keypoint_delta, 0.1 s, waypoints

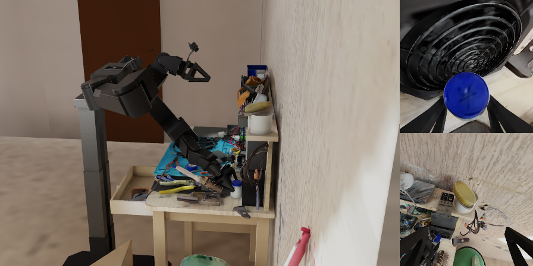R 25 374 1617, 93 37 -9, 2 -28 -96, 99. L 147 853 1674, 71 57 -42, -51 0 -86, 49. Camera 892, 0 34 94, 100 0 0

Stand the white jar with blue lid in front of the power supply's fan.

L499501499522501538478502464
